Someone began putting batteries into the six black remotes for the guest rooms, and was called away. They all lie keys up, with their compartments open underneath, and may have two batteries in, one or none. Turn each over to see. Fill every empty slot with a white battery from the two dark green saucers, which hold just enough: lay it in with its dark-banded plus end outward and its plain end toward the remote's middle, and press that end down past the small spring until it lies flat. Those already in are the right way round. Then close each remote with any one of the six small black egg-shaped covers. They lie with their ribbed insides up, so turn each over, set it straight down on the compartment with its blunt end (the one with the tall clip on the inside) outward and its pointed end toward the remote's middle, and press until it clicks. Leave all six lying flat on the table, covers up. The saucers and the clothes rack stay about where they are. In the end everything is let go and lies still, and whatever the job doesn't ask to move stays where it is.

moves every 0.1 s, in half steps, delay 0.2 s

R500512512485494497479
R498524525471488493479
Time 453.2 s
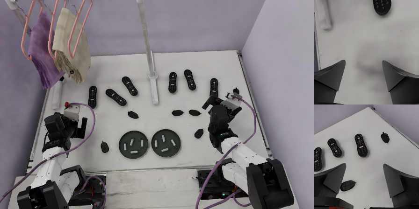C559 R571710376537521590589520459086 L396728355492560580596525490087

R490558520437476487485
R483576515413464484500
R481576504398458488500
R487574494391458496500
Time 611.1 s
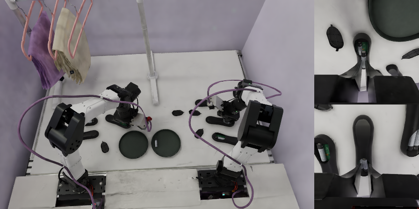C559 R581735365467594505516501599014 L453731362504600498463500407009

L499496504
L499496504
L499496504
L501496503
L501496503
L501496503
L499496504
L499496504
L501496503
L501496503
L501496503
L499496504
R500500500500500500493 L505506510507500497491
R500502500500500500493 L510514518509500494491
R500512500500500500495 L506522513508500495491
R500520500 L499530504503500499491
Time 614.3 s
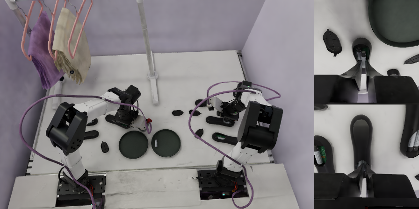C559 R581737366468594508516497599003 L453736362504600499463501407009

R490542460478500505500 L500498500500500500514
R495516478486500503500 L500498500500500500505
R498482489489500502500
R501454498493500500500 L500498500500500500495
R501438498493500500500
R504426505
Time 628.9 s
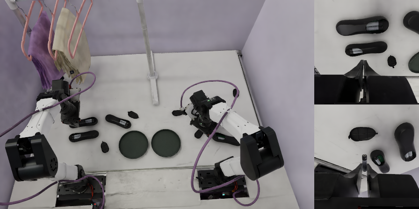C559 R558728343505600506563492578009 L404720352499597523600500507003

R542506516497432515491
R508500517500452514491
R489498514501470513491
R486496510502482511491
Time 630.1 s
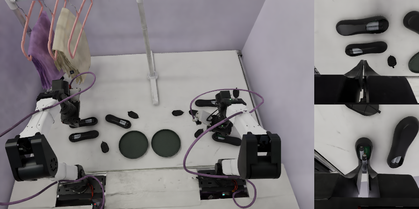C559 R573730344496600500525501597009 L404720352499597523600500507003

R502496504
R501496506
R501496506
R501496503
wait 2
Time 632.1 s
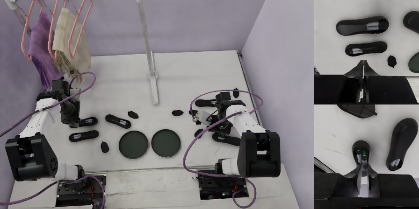C559 R573733345496600502525499597009 L404720352499597523600500507003

R502510497
R502504501
hold
hold
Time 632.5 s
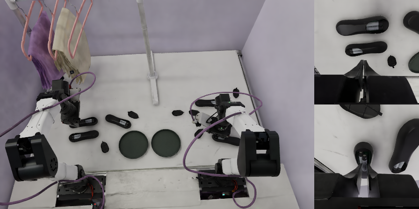C559 R573735344496600500525501597009 L404720352499597523600500507003

hold
hold
R501500498497502501514
R499500497497500501505
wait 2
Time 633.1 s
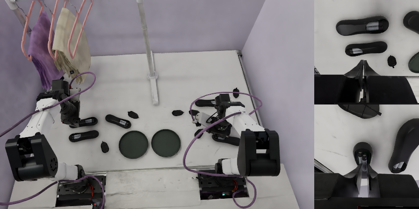C559 R573736344496600501525500597009 L404720352499597523600500507003

hold
hold
hold
R501498503
R501498503
R501498503
R501498503
R501498503
R501498503
R501498503
R501498503
R501498503
hold
R501498503
R501498503
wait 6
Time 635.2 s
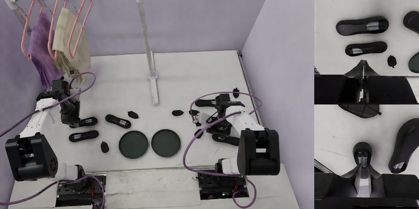C559 R574736344496600500525501597014 L404720352499597523600500507003

hold
R500500500500500500493 L526498505502508501540
R500502500500500500493 L550498511503516499540
R500514500500500500495 L602496523507534497540
R500526500 L641496532510546495514
R500540488493500500500 L668496542513556492509
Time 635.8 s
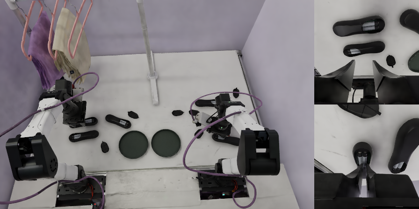C559 R574736344496600500525501597005 L408720353500597523600500501044

R500552474488500500500 L676494552517556489500
R500558460484500499500 L680490564520556487500
R499556447481500500500 L686486570523556484500
R499554447480500501500 L690486571522558481500
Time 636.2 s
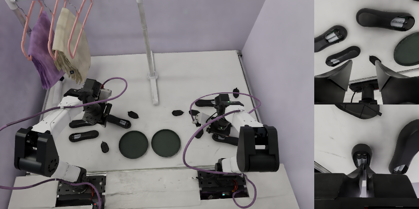C559 R574738344497600499525502597004 L432722355508597522595499469055

R498552448483500501500 L692490568522560481500
R498550451483500501500 L693496563520562480500
R497550450483500501500 L695498560520566480500
R497550453483500501500 L698502559520568477500
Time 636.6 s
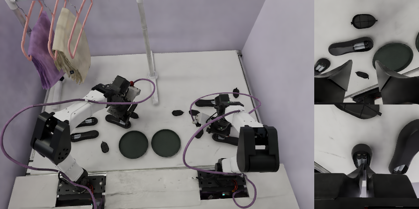C559 R574738344497600499525502597004 L459724362519595523581498442055

R498550451483500501500 L699504557520570477500
R498550451483500501500 L699506553518570476500
R498550451483500501500 L700508551518572476500
R498550451483500501500 L695510545516572475500
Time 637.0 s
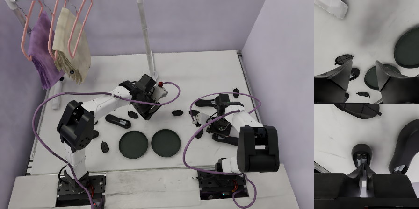C559 R574738344497600499525502597004 L486728370531593519559497419055

R498550451483500501500 L686514537515570477500
R498550451483500501500 L646510521509560482500
R498550451483500501500 L611504510506548487500
R498550451483500501500 L563494495501532491500
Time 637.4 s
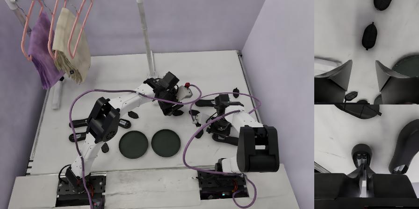C559 R574738344497600499525502597004 L515733379545588515530500405055

R498550451483500501500 L533484490500520493500
R497550453483500501500 L516482486497514493500
R497550453483500501500 L517480489500510493500
R498550451483500501500 L519478493501508491500
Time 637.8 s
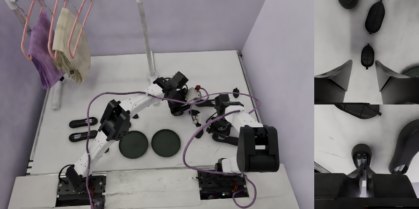C559 R574738344497600499525502597004 L523736380548587509517501401055

R498550451483500501500 L520478494501508491500
R498550451483500501500 L519478496501506491500
R498550451483500501500 L517480496502504494500
R498550451483500501500 L511488498
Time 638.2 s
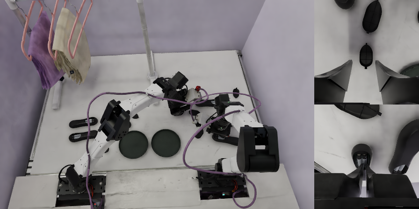C559 R574738344497600499525502597004 L524735379549587507514501401055

R498550451483500501500 L505494496
R498550451483500501500 L501500498
R498550451483500501500 L497504501
R498550451483500501500 L496504502
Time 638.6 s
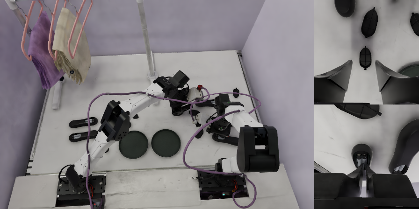C559 R574738344497600499525502597004 L526733379552585507512501401055

R497550453483500501500 L496504502
R498550451483500501500 L496504502
R498550451483500501500 L498504503
R498550451483500501500 L498504503
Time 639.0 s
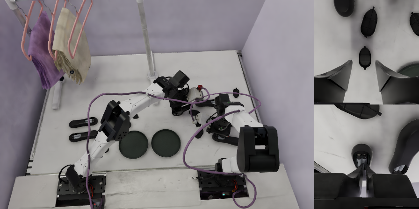C559 R574738344497600499525502597004 L526733379551586507512501401055

R498550451483500501500 L499504502
R498550451483500501500 L499504502
R498550451483500501500 L499504502
R498550451483500501500 L499504502
R497550453483500501500 L499504502
R497550453483500501500 L499504502
R498550451483500501500
R498550451483500501500
R498550451483500501500
R497528467490500501500 L503506507502500497500
R498508482494500501500 L510514511504500493500
R498478489499500502500 L508528510504500493500
R498452496502500501500 L506542506
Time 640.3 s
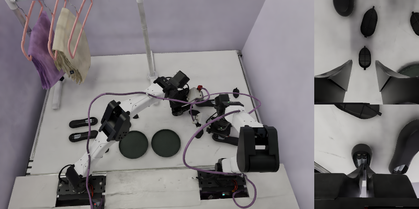C559 R574738344497600499525502597004 L526733379551586507512501401055

R497438501 L500542500501500498500
R498432503 L498534499500500500500
R498460492 L502518501
R498484482492500502500 L502512501
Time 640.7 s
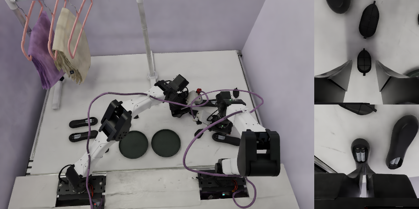C559 R574731346497600502525499597004 L526740379551586507512500401055

R499500480492500502500 L500514500
R499500487 L498514499
R497502493 L498514499
R496502495 L498514499
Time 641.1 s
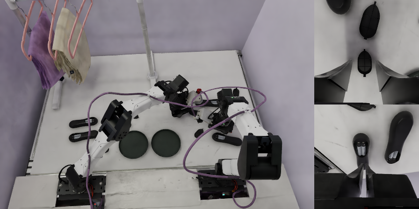C559 R574727345497600501526500597004 L526740379551586507512501401055

R497500498 L498510499
R497502498 L501504503
R497502498
hold
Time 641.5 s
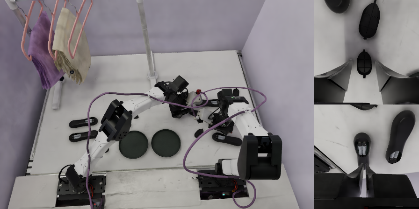C559 R574727344497600500526501597004 L526741379551586507512501401055

L498504499
L497504498
L497504498
L497504498500500500467
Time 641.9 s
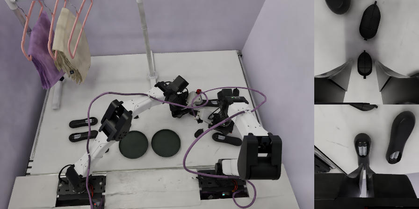C559 R574727344497600500526501597004 L526741379552585507512501401055

L497504498499500502467
L496502499501498503477
L492504502501498503491
L493504500501498503491
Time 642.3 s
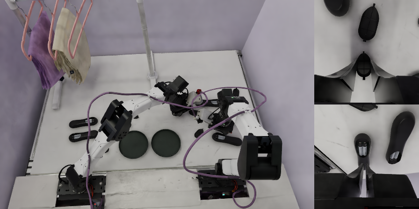C559 R574727344497600500526501597004 L527741379553584506512500401032

L493502500501500503491
L493504500
L493504500
L492504502
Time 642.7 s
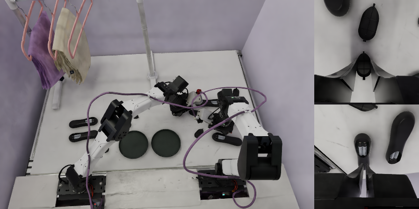C559 R574728344497600500526501597004 L527741379553584506512500401032

L492504502
L492504502
L493504500
L492504502
L492504502
L492504502
L492504502
R482492505508516510540 L493486500
R466486512516532520540 L493468500
R432472520527562543540 L485442497497490498490
R404462531535586563528 L479416496494480491490
R376454544530600589523 L506390513491460466490
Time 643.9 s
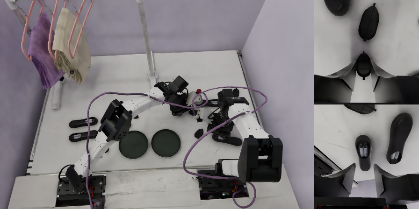C559 R572726344492600504532499595044 L527741379553585507512500401032

R360448554524604606511 L534362532492442442490
R349430571512592625500 L553328551489424414490
R346412583506582635500 L561304556484416392490
R354392589503562635500 L540282545471416379490
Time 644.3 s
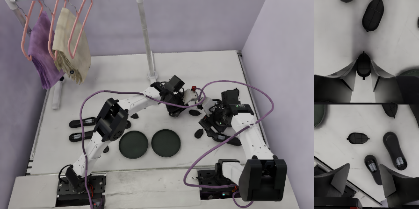C559 R557721348464589528568504573069 L523738378555583512530493405032

R364376588502546633500 L523264539465418367490
R381372577500528621500 L496258524459428361490
R394372567499512612500 L475256510457438357490
R405384551496498598500 L452264493457454360490
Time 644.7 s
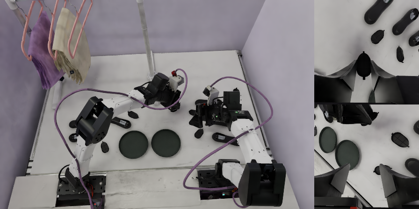C559 R538712356432558545573549548069 L521724382574559532561461431032

R414396537494486587500 L438270481460466360490
R418406520489476576500 L407310463459476368490
R423408512489470569500 L380348446458480377490
R415432507472462561500 L379402443462484401490
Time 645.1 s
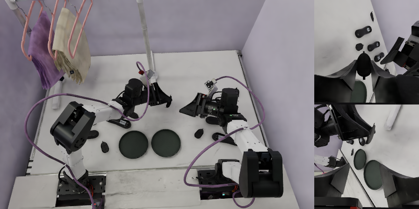C559 R525702363415527545546580538069 L509708380583526548545417467032

R406454501460454555500 L392434449467486422490
R394478505449450546500 L431440463483494446490
R388480515451452539500 L459446471495498463490
R392476520470462528500 L486438484506504476490
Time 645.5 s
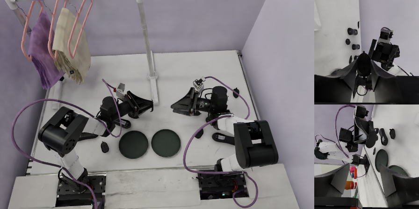C559 R512701363404510526516597521069 L488708373580511559513401500032

R399480516485474519500 L499436490514506483490
R418474509501486513500 L505436496517506485490
R429470511508496510500 L507438497516506486490
R444470516511502509500 L507440497516506486490
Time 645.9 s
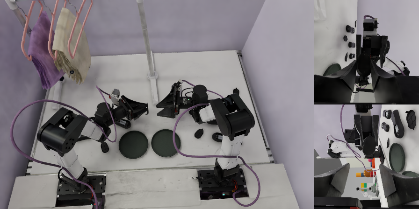C559 R495705364400503504503600497069 L484708370579509561506400507032

R455474521512506508500 L505444496515506488490
R470478524510508507500 L505450496515506491490
R481480526510508507500 L504462501512504493490
R486480525510506507500 L503478502507502497490
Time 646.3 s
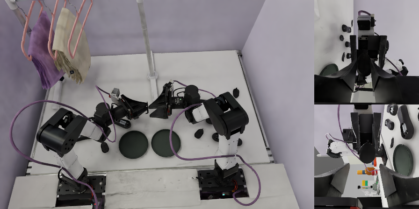C559 R487704362400502500502600497069 L485705370580504560502400504032

R488480523510506507500 L503490507
R489480521510504507500 L503496507
R489480521510504507500 L501498506
R491482518510504507500 L499502504
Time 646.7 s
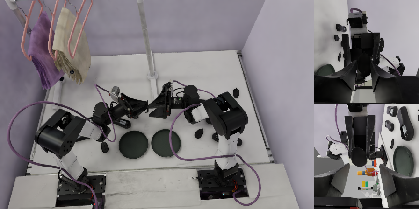C559 R487704362400502501502600496069 L485701369581500559500400500032

R493488510507502504500 L499504502
R498494503 L499504502
L499506502
L499508502
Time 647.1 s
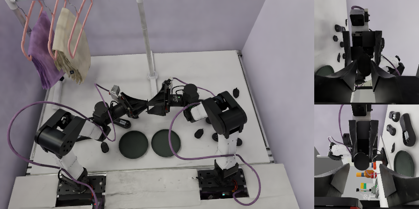C559 R486701365400499503499600500069 L485700370581499559499400499032

L499508502
L499506502
L500504500
hold
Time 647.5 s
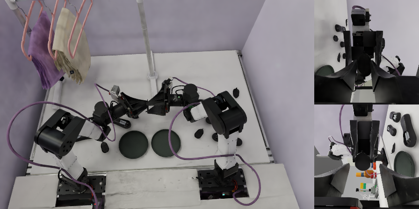C559 R486701365400499503499600501069 L485700370581500559500400500032

hold
hold
hold
R499500497497500501500
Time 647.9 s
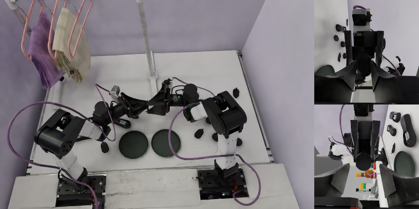C559 R486701365400499503499600501069 L485701370581500559500400500032

R502498494496500502500
R500498493
R500498493
R502500494
R502502494
R502504494
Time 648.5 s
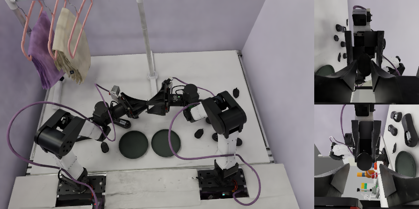C559 R485700365400498503498600500069 L485701370581500559500400500032

R502504494
R502506494
R501506496
R502506497
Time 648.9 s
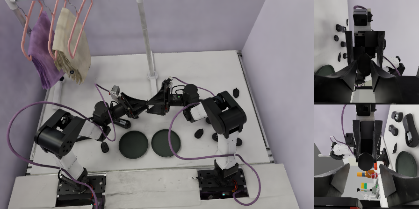C559 R485700365400497503497600501069 L485701370581500559500400500032

R501504498
hold
hold
hold
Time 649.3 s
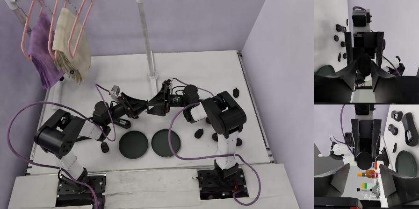C559 R486701364400498503498600500069 L485701370581500559500400500032

hold
R500500500498500499460
R500500500498500499460
R500500500498500499465
R500502500498500499490
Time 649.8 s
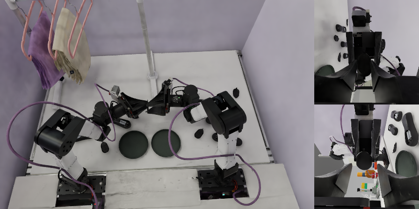C559 R486701364400498503498600500046 L485701370581500559500400500032

R500502500498500499490
R500500500500500500491
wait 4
L500500500500500500525
L500500500500500500525
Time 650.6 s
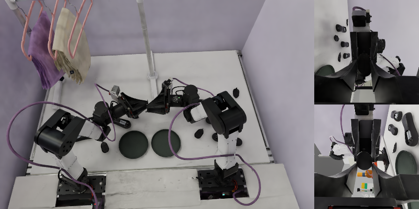C559 R486701364400498503498600500033 L485701370581500559500400500032

L500500500500500500520
hold
hold
hold
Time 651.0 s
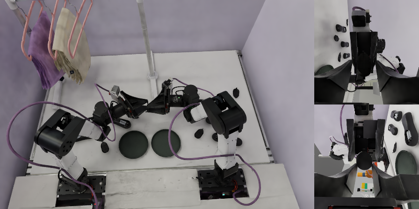C559 R486701364400498503498600499033 L485701370581500559500400500056

hold
R514500500498502499490 L484502499
R528502501 L468502498
R563512498483520494490 L457518496488498504500
R595514497472536489490 L454534489477498509500
R605538504447554475490 L460580484448494521500
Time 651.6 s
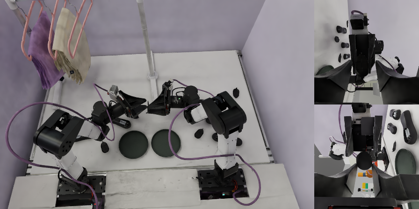C559 R487703363400499504499600497033 L482700371580500560500400500056

R593554518432564468490 L462624485423488531500
R587576506421564460490 L460654477406480542500
R592600486411562454490 L455670471397476548500
R603602462411560454490 L447656461399474556500
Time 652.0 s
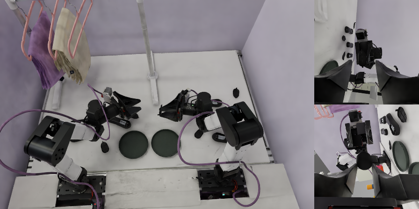C559 R501707362405513527506596473033 L476706370576516562507402517056

R605594444415556454490 L442636457404474559500
R608590429419552452490 L437614450410476565500
R609588420419550452490 L430604438409478570500
R617586411418552447490 L426592426408482579500
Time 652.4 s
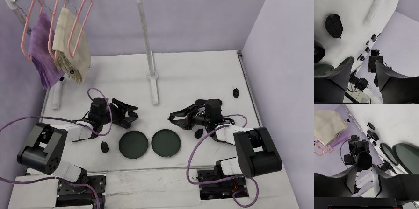C559 R515717358421544544510578438033 L470723368560557556522420556056

R625586402416552443490 L422580418408486583500
R640574398413556432490 L417568418405490591500
R652556401413556425490 L414562413402494596500
R665526419417556418490 L447546461419500584500
